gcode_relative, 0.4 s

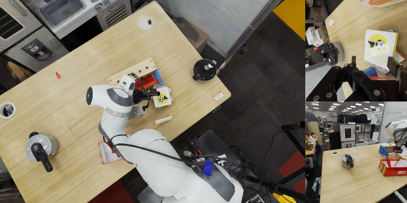R 518 -124 121, -34 -63 -70, 33 62 -71, 59. Camera 368 15 1044, 14 -12 -98, -66 -75 0

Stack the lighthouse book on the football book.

G91 G1 X-0.2 Y-0.4 Z-0.3 A0.0 B0.0 C0.0 S58.2
